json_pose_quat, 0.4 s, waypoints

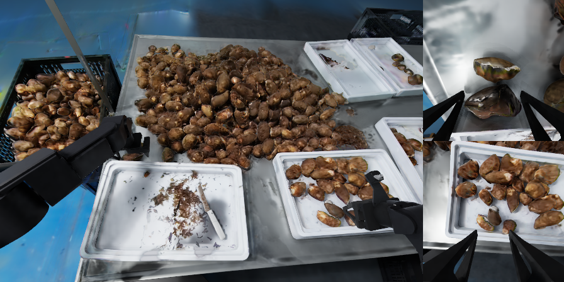R 303 -683 143, 39 -1 -92, 9 -99 5, 58. L 570 -5 20, -8 -8 -99, 6 -100 7, 99. Camera 185 -206 714, 53 -11 -84, -8 -99 8
{"right": {"position": [0.303, -0.683, 0.143], "rotation": [0.016, 0.979, 0.049, 0.196], "gripper": 0.058}, "left": {"position": [0.570, -0.005, 0.020], "rotation": [0.039, 0.998, 0.029, -0.042], "gripper": 0.099}}

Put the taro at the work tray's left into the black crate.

{"right": {"position": [0.304, -0.683, 0.143], "gripper": 0.059}, "left": {"position": [0.570, -0.002, 0.019], "rotation": [0.039, 0.998, 0.032, -0.038]}}
